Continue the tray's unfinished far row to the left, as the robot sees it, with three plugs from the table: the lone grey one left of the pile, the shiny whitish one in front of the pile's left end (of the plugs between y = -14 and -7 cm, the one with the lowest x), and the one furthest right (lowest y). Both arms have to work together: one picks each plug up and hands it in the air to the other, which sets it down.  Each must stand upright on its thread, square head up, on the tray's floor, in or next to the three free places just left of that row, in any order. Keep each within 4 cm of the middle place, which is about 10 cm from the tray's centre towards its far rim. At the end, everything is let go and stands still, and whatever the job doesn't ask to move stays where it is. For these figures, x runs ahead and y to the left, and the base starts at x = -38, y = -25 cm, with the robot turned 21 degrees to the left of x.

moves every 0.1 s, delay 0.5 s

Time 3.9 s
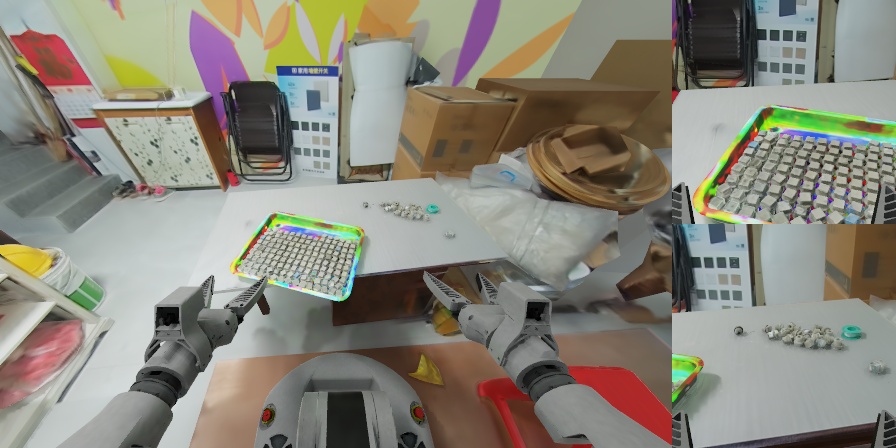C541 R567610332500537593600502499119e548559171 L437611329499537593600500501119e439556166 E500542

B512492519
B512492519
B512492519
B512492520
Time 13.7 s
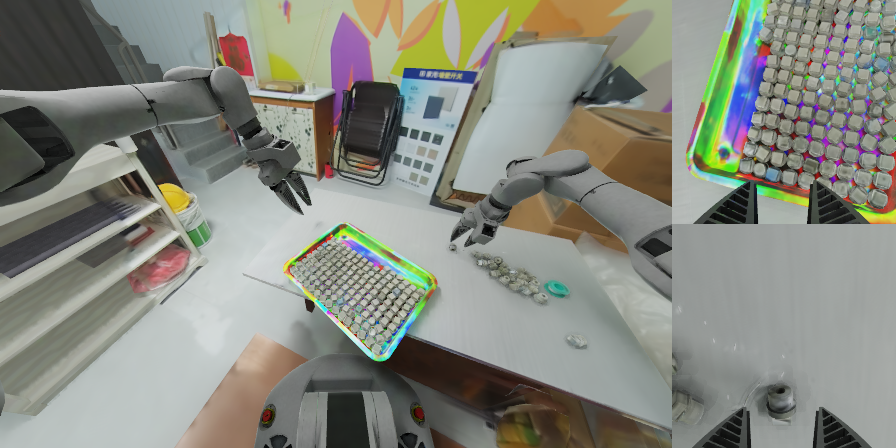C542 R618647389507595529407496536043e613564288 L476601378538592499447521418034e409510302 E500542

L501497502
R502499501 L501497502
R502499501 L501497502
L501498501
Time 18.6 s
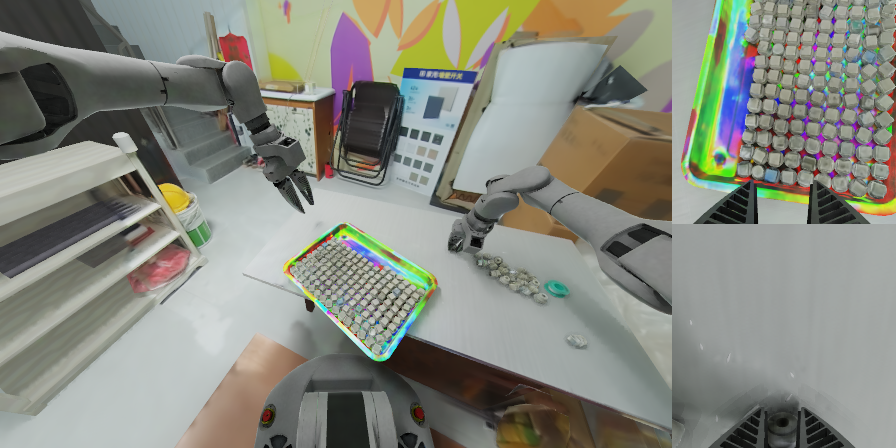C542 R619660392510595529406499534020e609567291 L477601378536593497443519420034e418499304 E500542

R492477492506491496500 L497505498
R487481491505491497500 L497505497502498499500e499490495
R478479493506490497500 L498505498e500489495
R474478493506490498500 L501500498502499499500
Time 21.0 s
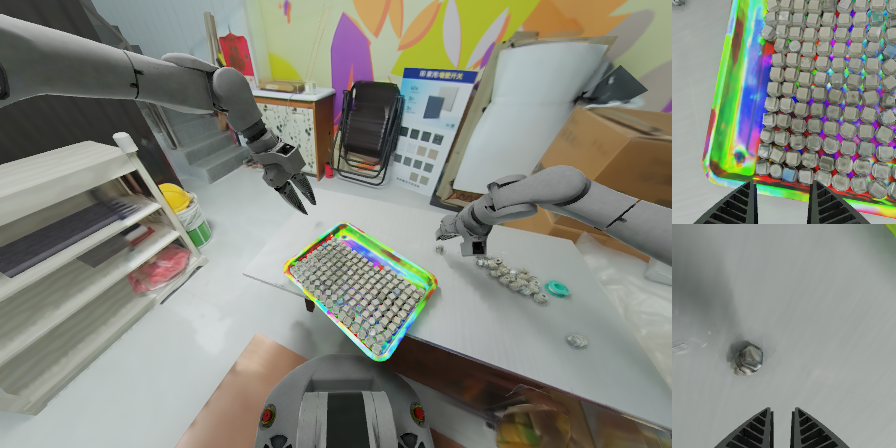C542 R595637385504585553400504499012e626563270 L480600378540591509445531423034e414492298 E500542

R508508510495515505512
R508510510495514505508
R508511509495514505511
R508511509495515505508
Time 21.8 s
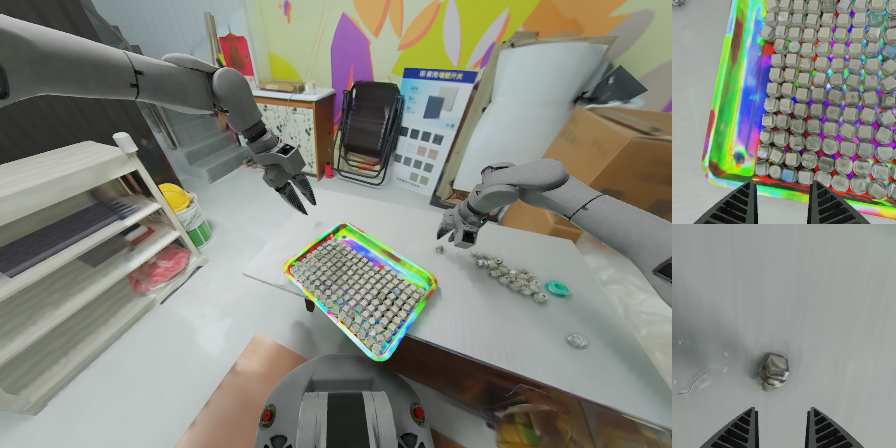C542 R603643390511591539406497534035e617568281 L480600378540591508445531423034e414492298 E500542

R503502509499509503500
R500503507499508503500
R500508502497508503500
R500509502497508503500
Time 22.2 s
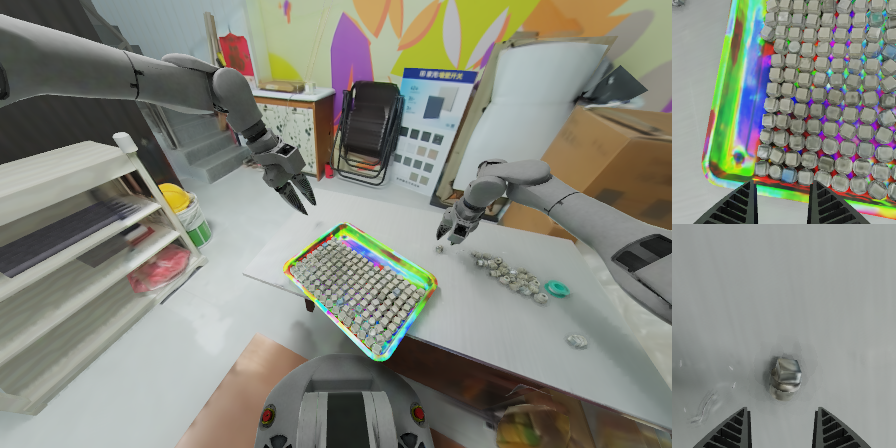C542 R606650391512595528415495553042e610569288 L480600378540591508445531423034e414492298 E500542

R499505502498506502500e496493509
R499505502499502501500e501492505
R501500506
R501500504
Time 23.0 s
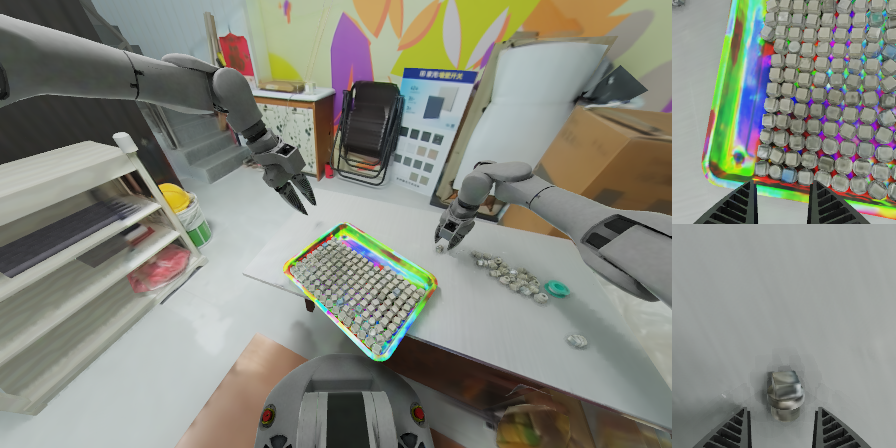C542 R608655394511597521427493568042e605566295 L480600378540591508445531423034e414492298 E500542

Re504493501
R501495504
R500496503
hold
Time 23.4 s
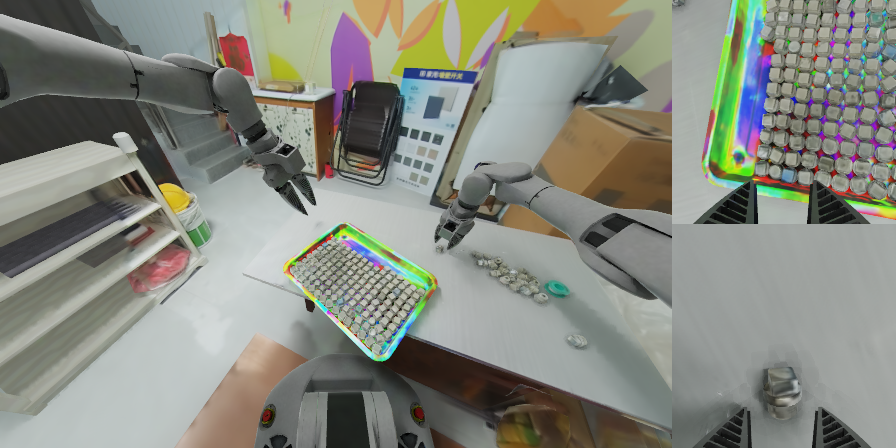C542 R608656394510597522428493569042e605566295 L480600378540591508445531423034e414492298 E500542

hold
hold
hold
hold
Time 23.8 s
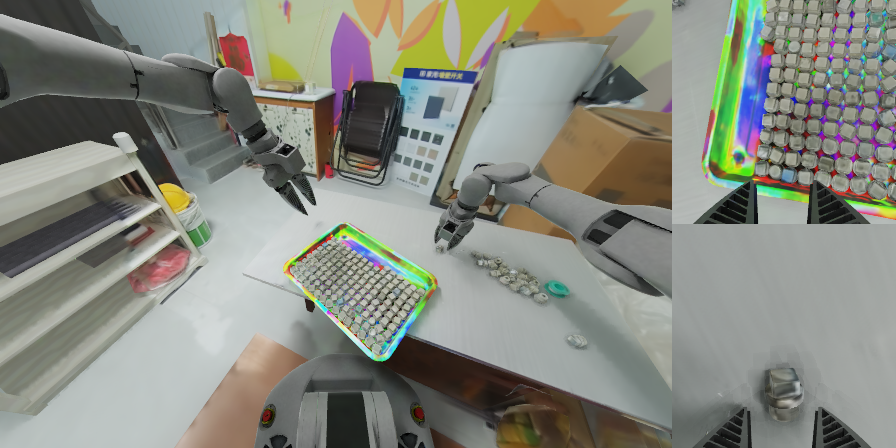C542 R608657394511597522427493568042e606565295 L480600378540591508445531423034e414492298 E500542

hold
R500503500
R501505501
R501506501
R501506501
R501505501500500499494
R501504501499500499494
R501503501500500499494
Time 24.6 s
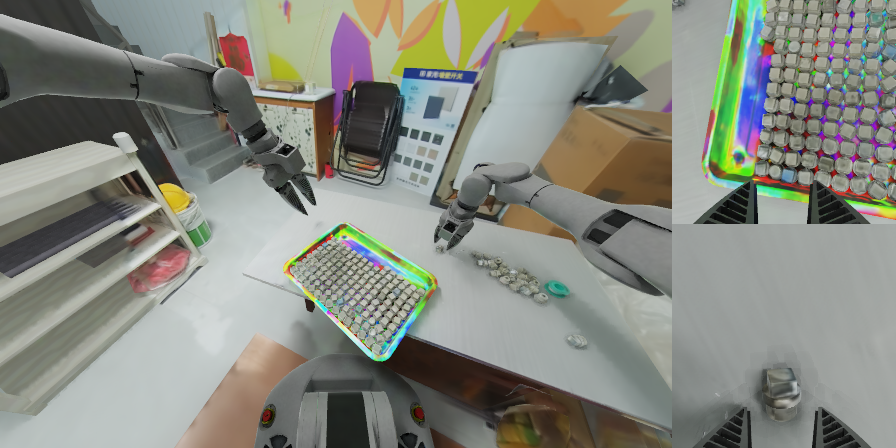C542 R608658395510597522427492568042e605565296 L480600378540591508445531423034e414492298 E500542

R500501501e503495501
R502501501e504494500
R503497504
R501498503500500500479
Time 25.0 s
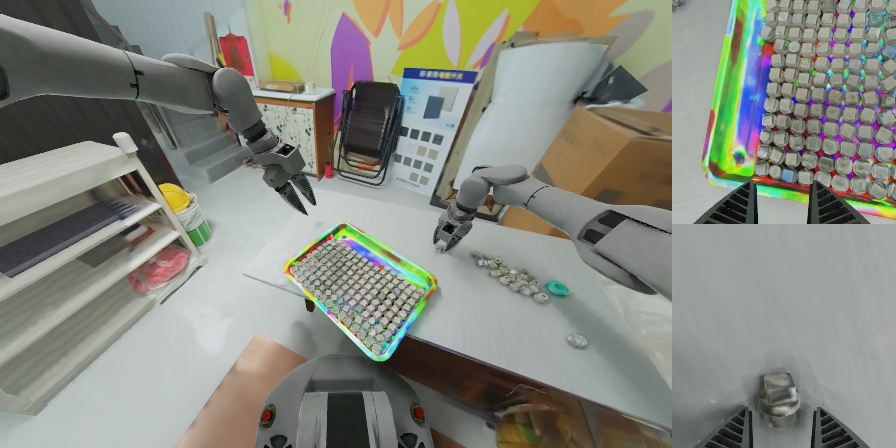C542 R608659395510597521427493568035e605565296 L480600378540591508445531423034e414492298 E500542

R501500501500500500479
R500500500500500500492
R500500500500500500494
R500495499500500500494 L501500499499497498500
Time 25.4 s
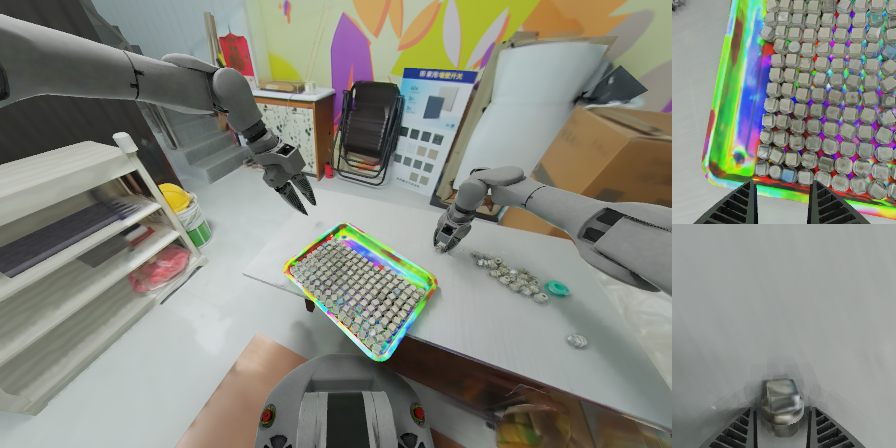C542 R608660395511597521427493568028e605564296 L480600378540591508445531423034e414492298 E500542

R500490498500500500494 L502501498498494496500
R494478496502504507504 L501503499498492496500
R488468496505508513500e530488479 L501503499498492496500e494500496
R485472492505509514500e531488475 L501503498497493496500
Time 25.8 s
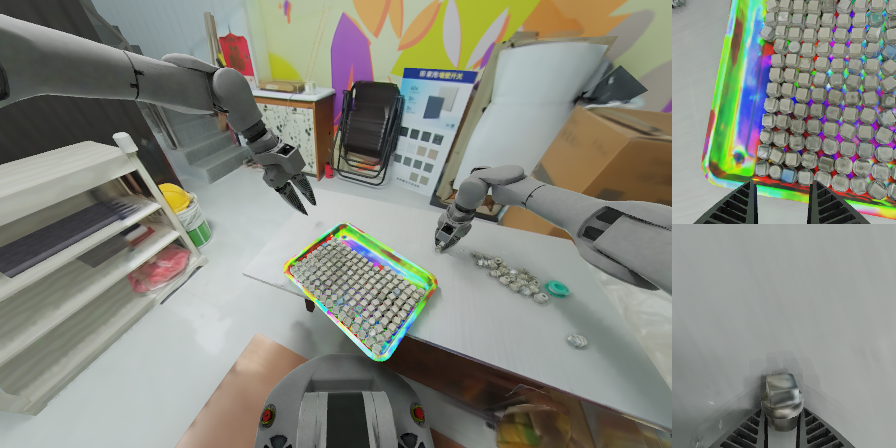C542 R608660395511597521427493568019e605563296 L480600378540591508445531423034e413492298 E500542

R482475492504508512500 L501502499498494496500
R482481494503506510500 L500503499498495497500
R478486492502505509500 L499505498498495497500
R472487492502505509500 L500506498498495497500
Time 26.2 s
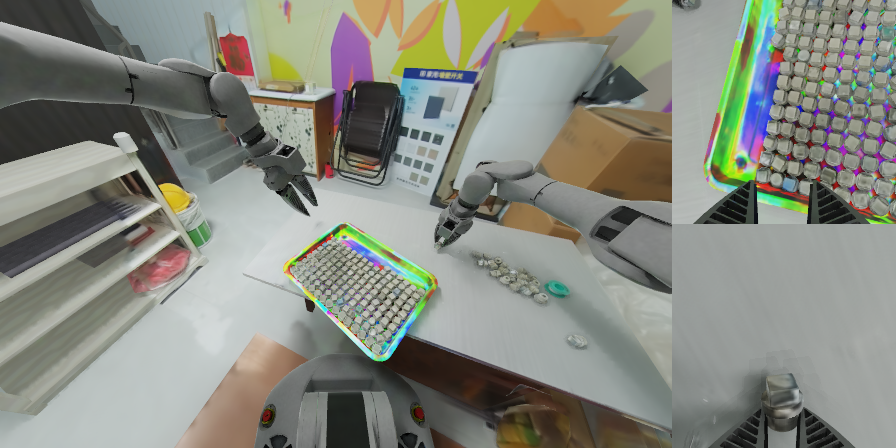C542 R603652394502597524431484571019e610562293 L482601377544589509453532417034e411492297 E500542

R469486492502505510500 L500508497498495497500
R468488492501504509500 L500508497498495497500
R468490493500504508500 L500508497497494497500
R466490494501504508500 L500507497497494497500
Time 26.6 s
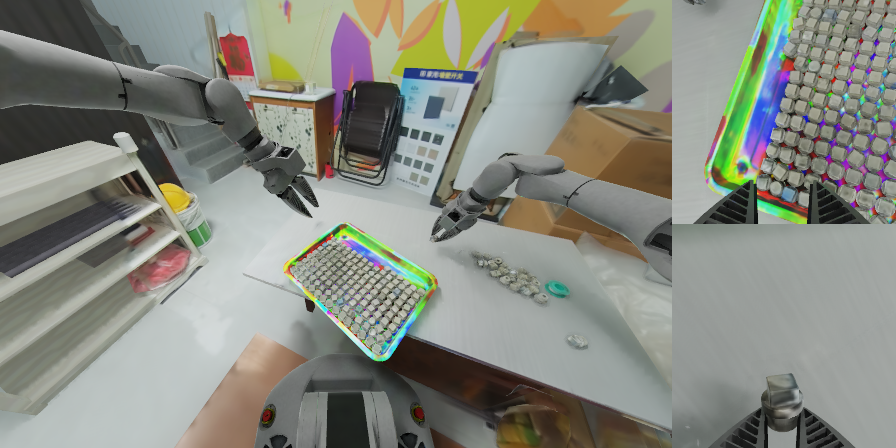C542 R593642392488595529442469576019e619559285 L483601376549587511461532414034e409493296 E500542

R465491494501504508500 L500508497497495497500
R465492493500504508500 L500509497498495497500
R465492494499503508500 L500509498498495498500
R465493494499503507500 L500508497497495497500
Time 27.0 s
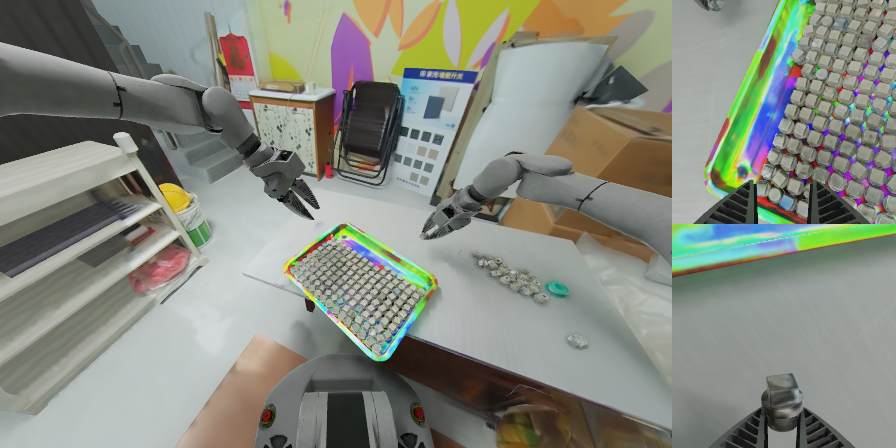C542 R580637389478592532451461578019e622559280 L484603375552585512468532411034e407495295 E500542

R463493495499503507500 L501509497497494497500
R463493494499503507500 L500510497497494497500
R462494495498503507500 L500509497498495497500
R462495495498503508500 L500509498498495497500
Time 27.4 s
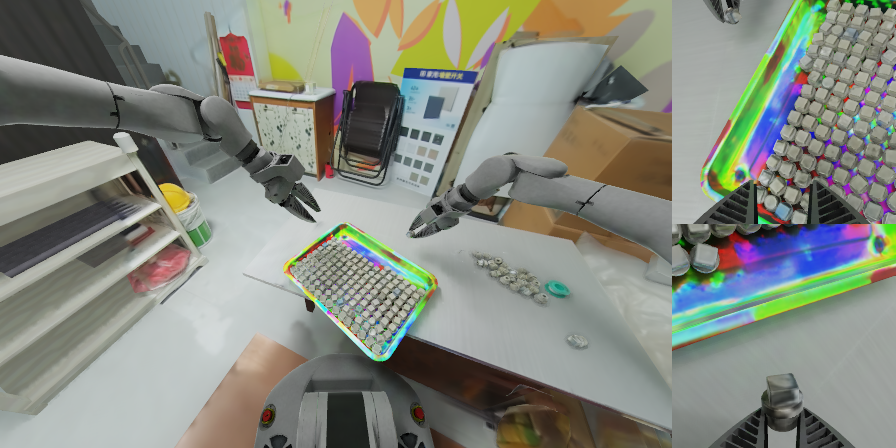C542 R568634387471590533458457580019e623559279 L485605374555583513474531409034e405496294 E500542

R462494495498503508500 L500509497497495497500
R462495495497503507500 L500510497497495498500
R461495496496503507500 L501510497497495498500
R461494496496503507500 L501509498497495497500
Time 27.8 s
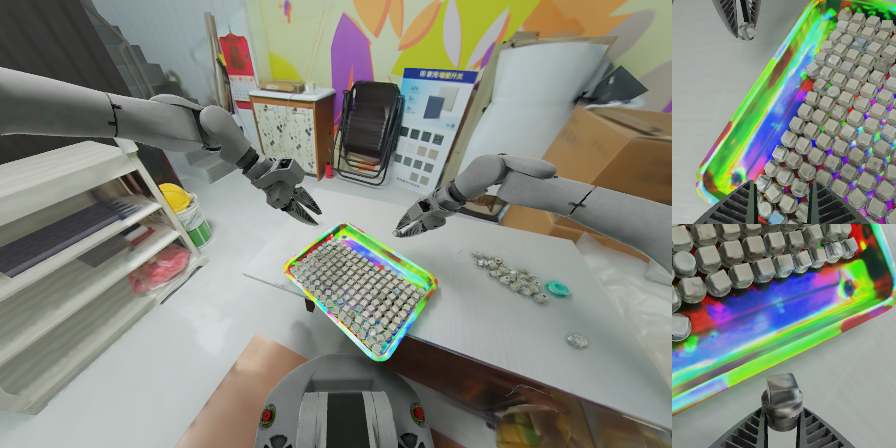C542 R554631384464588533466455583019e622561279 L486607374558580515482530406034e404498293 E500542

R461494496496504507500 L500510498497495497500e493510497
R460495497496504507500 L500510498498494497500
R461495497495503507500 L501510498498494497500
R460495497494504507500 L501509498497495497500
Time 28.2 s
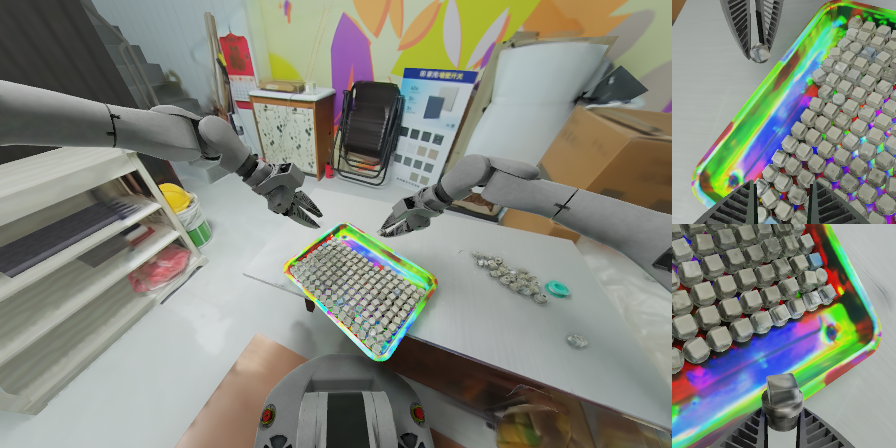C542 R538629382456585530475456586019e618564282 L488609373561578516490528405034e402500292 E500542

R461496497494504507500 L501509498497495497500
R464497497494504506500 L501508499498495498500
R476498499496503504500 L500507499498497499500
R480498499496503504500 L499506499498498499500
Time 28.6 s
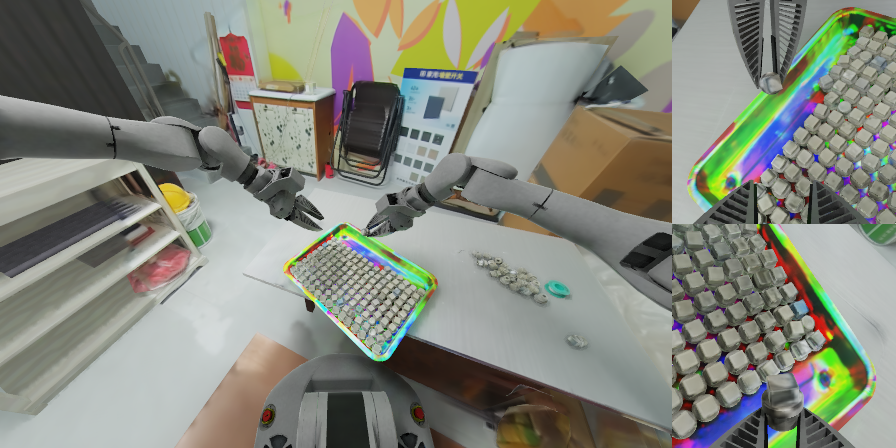C542 R523627380451583527483460590019e612568287 L489612373563575519497526403034e400503292 E500542

R481499498496503504500e492499507 L499505500498497499500
R482498499496503503500e493499507 L500504501499497499500
R487498500497502502500 L499504500499498499500
R488499499497502502500 L499504499
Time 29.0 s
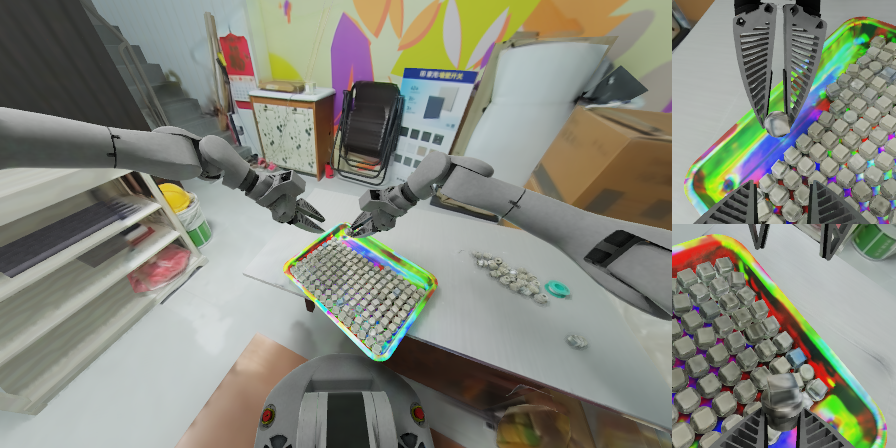C542 R512627379447581524490465593019e607570290 L490613372565574520502524403034e399504291 E500542

R490500499498501502500 L499504500499498499500
R492500500498501502500 L500502501
R493500500 L500502500
R494499499499501502500 L500503500
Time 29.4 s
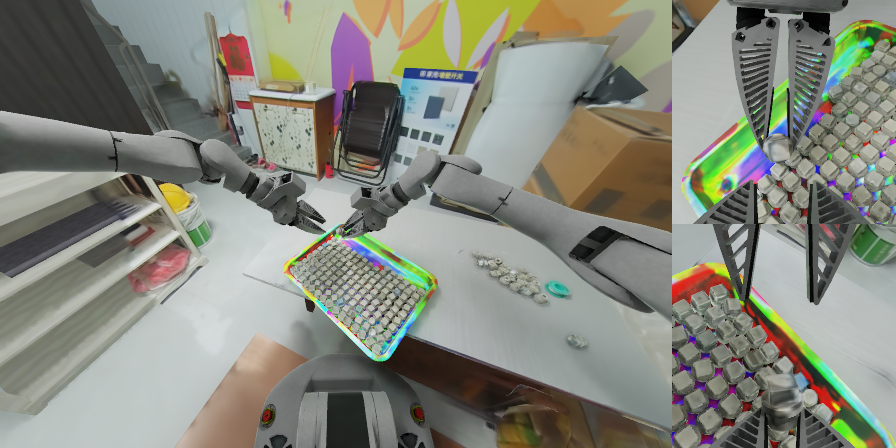C542 R506626378444580522494470595019e603571293 L490614372565573521505523403034e399505291 E500542

R494499500499502502500 L499503500499499500500
R494500499 L500502500
R494500498498501501500 L499502501
R496500498 L499502501
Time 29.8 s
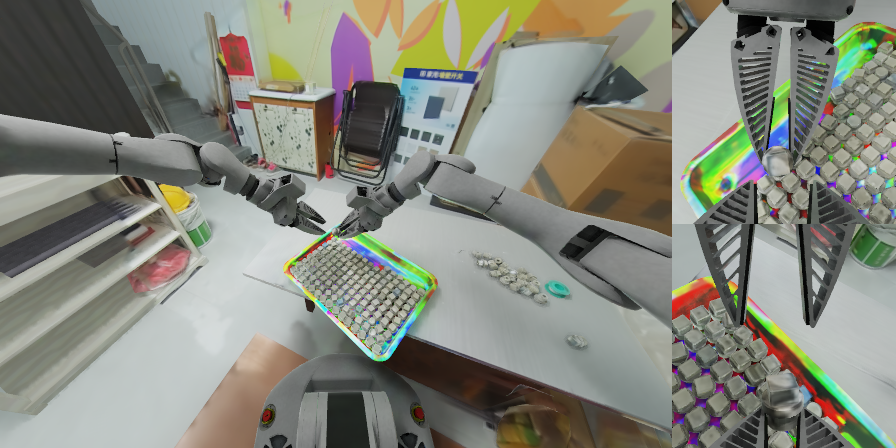C542 R503626377443580521496472596019e601571294 L491615373566572521507522403034e399506291 E500542

L499502500
L499501501
hold
hold
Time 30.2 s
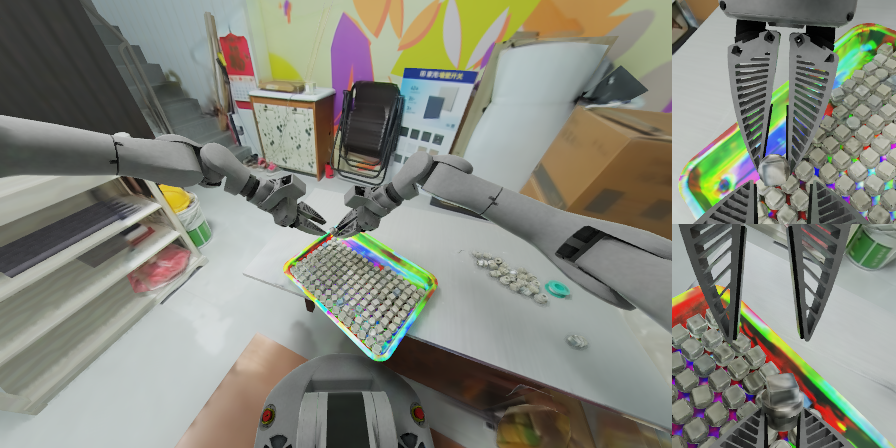C542 R501626377442579521498473596019e600572294 L491615372566572521507522403034e399506292 E500542

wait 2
B501499495
B502498489
B503498484
B503498481
B503498481
B503498481
B503498481
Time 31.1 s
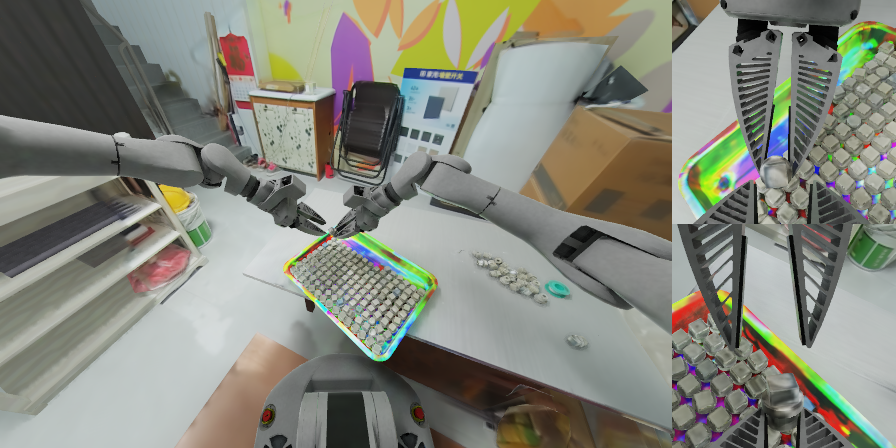C542 R501626377442579521499474597019e601572293 L492615373566572521507522403034e400506293 E500542

B503498480
B504499480
B504499480
B504499480
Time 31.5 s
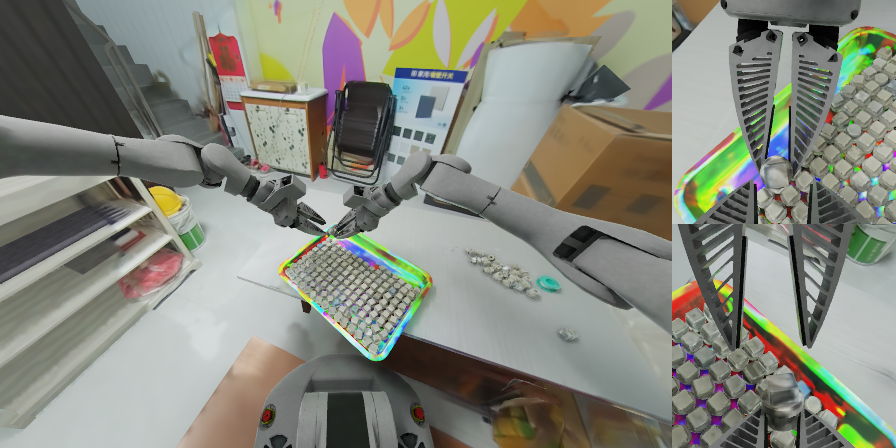C542 R502626377442579521500474597019e601572293 L493615373566572520506522403034e400506293 E500542

B504499481
B504499481
B504499481
B504499481
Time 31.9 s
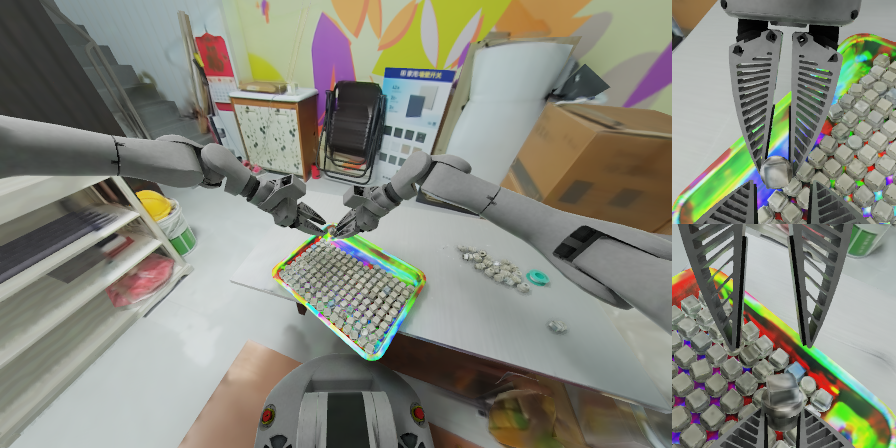C541 R499626377442579521501474597019e597572292 L489616373566572520506522403034e396506294 E500542

B504499480
B503499480
B503499480
B503499481
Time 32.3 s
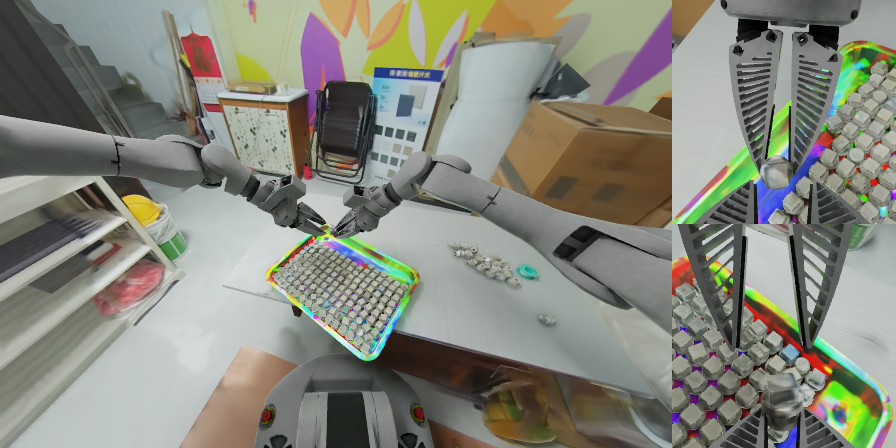C541 R498626377442579521500474597019e597572292 L489616373566572520506522403034e396506294 E500542

B504499481
B504499481
B504499481
B504500480
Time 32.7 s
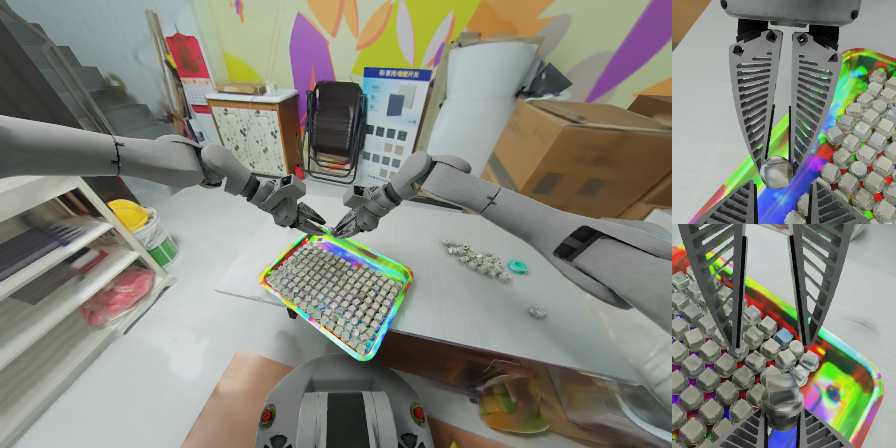C541 R502626379442579522501474597019e599571293 L492615375566572519505522402034e398506297 E500542

B504500480
B504500480
B504500480
B503500486
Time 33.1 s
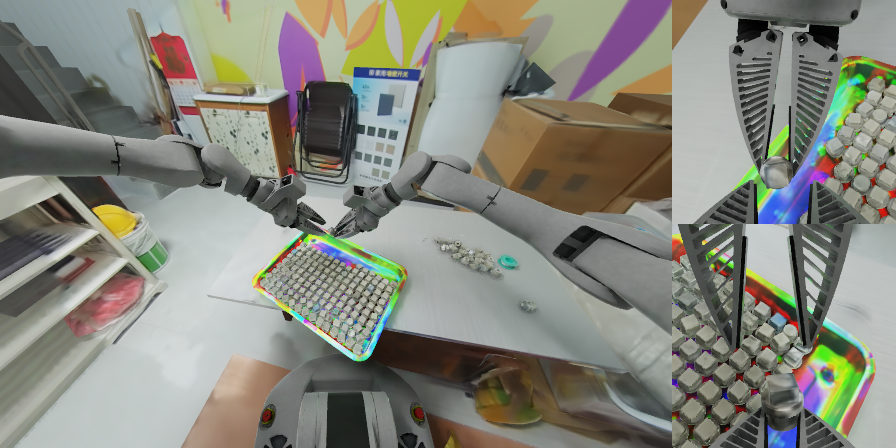C541 R502626379442579522501474597019e599571293 L492615375566572519505522402034e398506297 E500542

B503500492
hold
hold
hold
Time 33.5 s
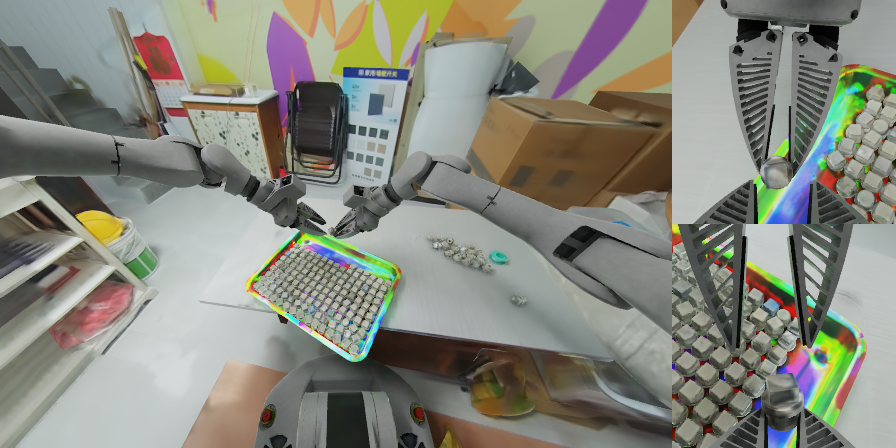C541 R502624381443579522502474597019e598570294 L492613376566572519504522402034e397504298 E500542

hold
L504503502499497499500
L508506505497494499500
L509509504497494500500
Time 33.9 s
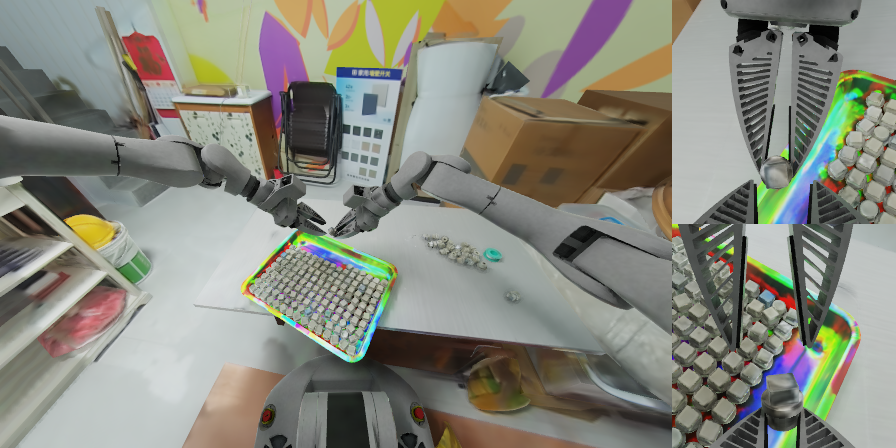C541 R500624380442579522501474597019e598570295 L490613376566572520506522403034e397504297 E500542

L508508502497495500500
L507507501498496500500
L506506501
L505505500
L505504500
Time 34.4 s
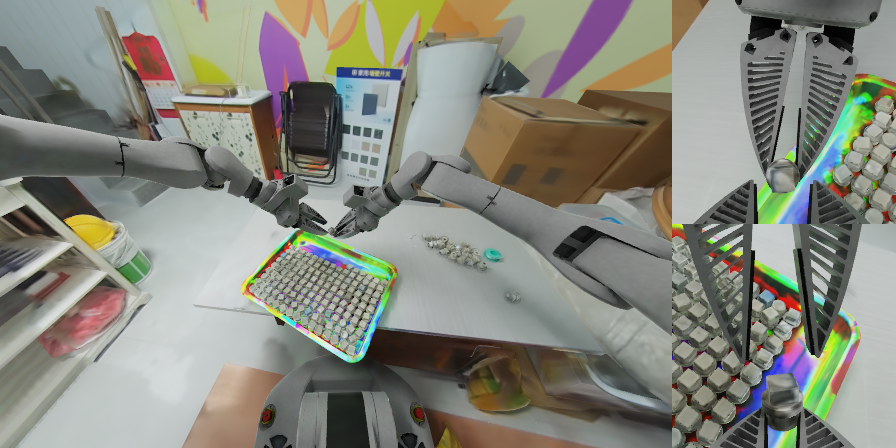C541 R500624380442579522501474597019e598570295 L492615378565572522513518403034e398504299 E500542

L503503501
L503503501
L503502502
L502501502
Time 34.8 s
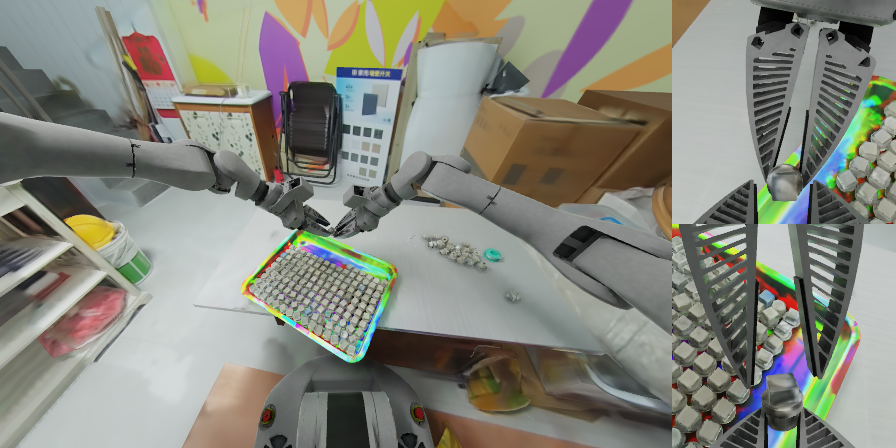C541 R500624380442579522501474597019e598570295 L494617378565573523515517403034e399505300 E500542

L502500501
L501500501500500499476
L502500501500500499476
L502499500500501500490
